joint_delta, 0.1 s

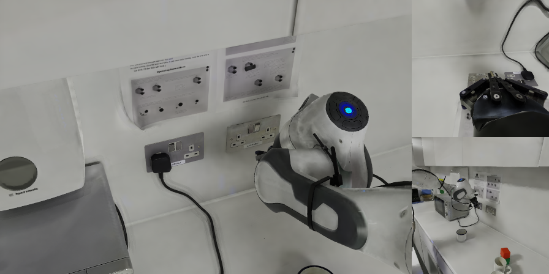R joints -3 4 -1 -113 8 153 -9, 712 -45 261, 59 2 -81, 0 100 3, 0. Camera 39 342 965, 72 -25 -64, -33 -94 0

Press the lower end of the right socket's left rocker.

R485612508622543549438501
